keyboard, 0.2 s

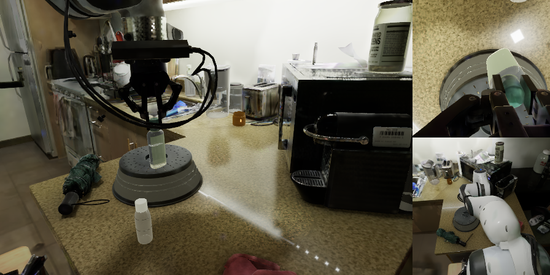R -120 179 586, 1 100 -1, -98 1 -20, 22. Camera 409, -1 34 94, 100 2 0

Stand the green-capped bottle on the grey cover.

> a8 w20 x22
